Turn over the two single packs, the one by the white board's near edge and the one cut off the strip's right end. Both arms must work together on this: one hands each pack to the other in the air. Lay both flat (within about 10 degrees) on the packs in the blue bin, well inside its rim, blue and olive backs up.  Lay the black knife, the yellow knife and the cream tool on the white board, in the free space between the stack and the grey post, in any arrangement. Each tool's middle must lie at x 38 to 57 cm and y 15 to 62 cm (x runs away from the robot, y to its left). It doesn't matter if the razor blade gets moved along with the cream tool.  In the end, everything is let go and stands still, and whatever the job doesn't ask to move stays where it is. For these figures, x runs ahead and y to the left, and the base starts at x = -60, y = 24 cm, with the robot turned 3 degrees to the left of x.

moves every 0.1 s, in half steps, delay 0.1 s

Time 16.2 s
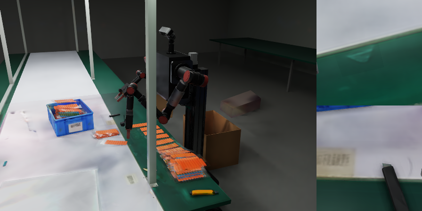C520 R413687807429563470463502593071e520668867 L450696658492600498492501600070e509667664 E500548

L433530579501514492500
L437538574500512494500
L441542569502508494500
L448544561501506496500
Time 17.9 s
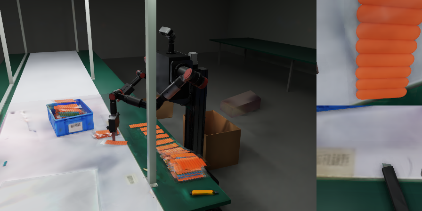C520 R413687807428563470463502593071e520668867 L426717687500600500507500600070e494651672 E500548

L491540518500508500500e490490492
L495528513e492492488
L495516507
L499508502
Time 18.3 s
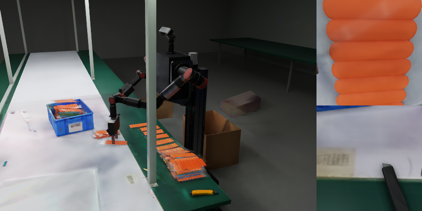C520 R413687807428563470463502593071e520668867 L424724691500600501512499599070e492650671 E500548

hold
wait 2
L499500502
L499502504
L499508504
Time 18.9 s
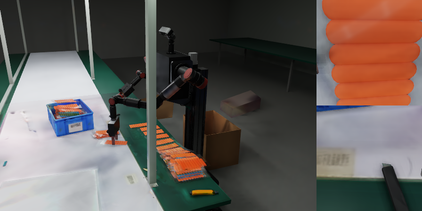C520 R413687807428563470463502593071e520668867 L424725691500600500511500599070e492649671 E500548

L499512502
L500506500
hold
hold
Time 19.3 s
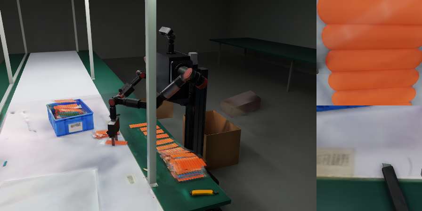C520 R413687807428563470463502593071e520668866 L424727691500600500511500599070e492649671 E500548

hold
R500498489496500499500 L499500502500502500460
R502496479493498495500 L500500500500502500460
R504492457485496490500 L500498500500500500460
R506488436476494484500 L500500500500500500460
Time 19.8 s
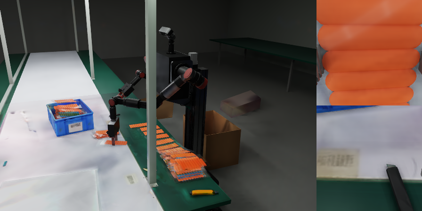C520 R413686805430564467462507592071e517670865 L424727691500600500512500599063e492649671 E500548

R506486425472492483500 L498490499500500500460
R506484419469492481500 L496480500
R506484419469494481500 L492462499502500501490
R507484415469492479500 L488446498e488486480
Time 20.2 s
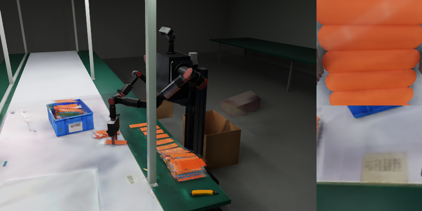C520 R414684789441563450460531586071e507676857 L424724691500600500512500599063e491648671 E500548

R507484417469492479500 L486444497516494504490e496504466
R507484415469492479500 L487444495527488508490
R507482417469492481500 L491454496535484509490
R506482419469492481500 L489454500542482512490
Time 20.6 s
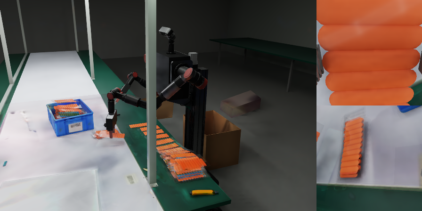C520 R416681771455558432462556574071e500681846 L420711691495599515506485599063e492650666 E500548

R507484417469492479500 L492454499546482514490
R507482415469492479500 L492456499546482514490
R507482415469494479500 L493456497547480512490
R507482415469494479500 L490454498547480512490
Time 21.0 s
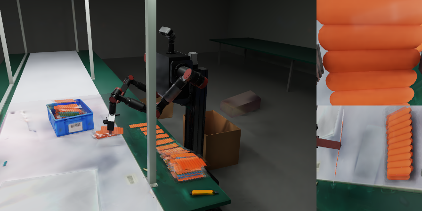C520 R418678753467547418468576556071e497682835 L418701691481587546496453588063e498658661 E500548

R509482416467492481500 L490454498546482514490
R508482419469492481500 L490452498544482513490
R508482417469492479500 L490452498547480512490
R508482419469492479500 L490452498546482514490
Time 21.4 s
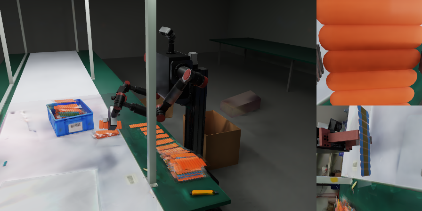C520 R419675735478531407479591535071e497682824 L416691691466564569491425566063e505664661 E500548

R507482417469492479500 L490452498546482514490
R507482417469492479500 L490452498547480512490
R509482422470494482500 L490452498547480512490
R507482432472494483500 L490452498544482513490
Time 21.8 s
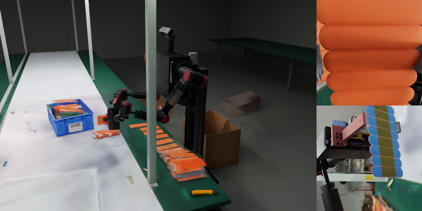C520 R421672718487511402492599513071e496680813 L413681690450534580492407535063e511668665 E500548

R504488450481496488500 L490454498542482512490
R501492470490498494500 L492458499539484511490
R501496486495498496500 L496470499527490508490
L498482499516494504490
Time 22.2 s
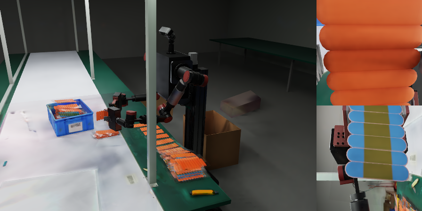C520 R422670709490500400499600500071e495678806 L411671689438506578498400506063e515669671 E500548

L498492499508496501490
hold
hold
hold
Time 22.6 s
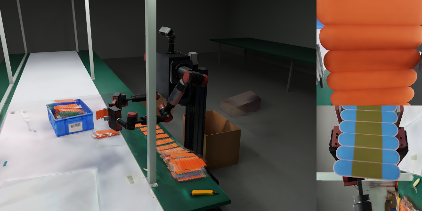C520 R422669708491500400499600500071e495678806 L411670689436501577500400500063e515669673 E500548

R500498494
R497498486
R494498472501500498500
R494498461
R495496468501500498500
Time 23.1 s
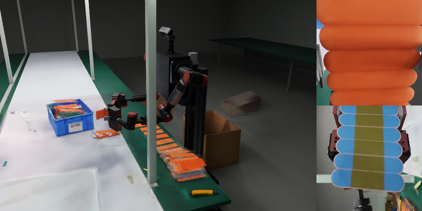C520 R421669704490500400500600500071e494678804 L411670689436501577500400500063e515669673 E500548

R498498478
R498498489
hold
hold
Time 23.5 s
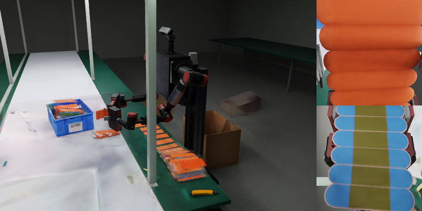C520 R420669700490500400501600500071e492677801 L411670689436501577500400500063e515669673 E500548

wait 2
R498502493
R498504484
R499500476
R498498473
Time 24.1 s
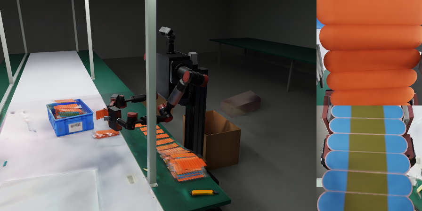C520 R420670698490500400501600500071e492676800 L411670689436500577500400500063e515669673 E500548

R498498478
R499498487
R500498494502500501460
R501500498502500501460
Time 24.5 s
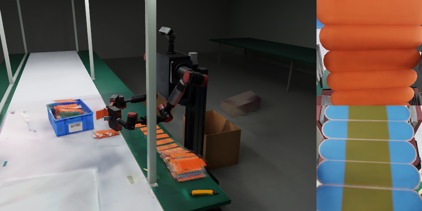C520 R419670694490501400501600500067e491675798 L411670689436501577500400500063e515669673 E500548

R500500500500500500460
R500500500500500500460
R500498500500500500460
hold
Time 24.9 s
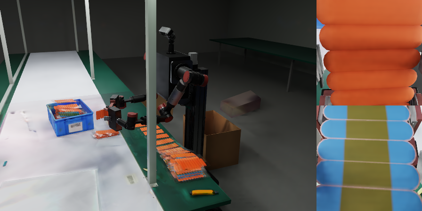C520 R419670694490501400501600501064e491675798 L411670689436500577499400500063e515669673 E500548

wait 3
L500500500500500500514
L500500500500500500508
L500498500500500500505
hold
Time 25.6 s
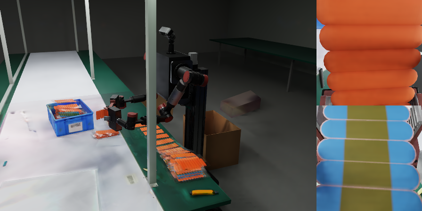C520 R419670694490501400501600501064e491675798 L411670689436500577500400500072e516669673 E500548

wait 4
R491498507505500504490 L507500494
R482498514510500508490 L512500485
R461496530521502517490 L525500469
R441496546534502524490 L537500454
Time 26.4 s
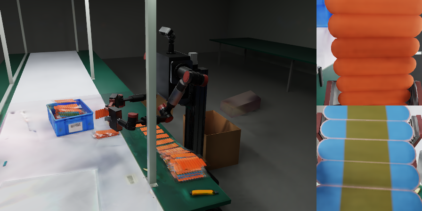C520 R417669696490506401497600507064e487676799 L413670687436500577500400500071e516670671 E500548

R429494556540502530490 L550506444489506500469
R423494560541502533490 L556510440481512499469
R420492561543504534490 L561516436468518498478
R423492560542504531490 L565520437458524499491
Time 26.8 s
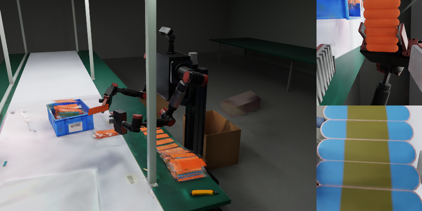C520 R402668707484532407476591535064e471676805 L424672675442508581499400510047e519673662 E500548

R420490561543502532490 L570522435451528498500
R420490563543502532490 L571524433449530498500
R422490562542502531490 L569524432449530498500
R420490563543504534490 L570524431449530499500
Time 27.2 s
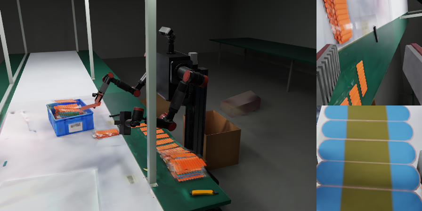C520 R386667720472554421458567561064e453670809 L439677662460538583503410543042e519671643 E500548

R420490563543504534490 L569524432449530498500
R423490560542502531490 L568524434449528498500
R423490560540502529490 L570522431449528498500
R423492560540504529490 L572524431449530498500
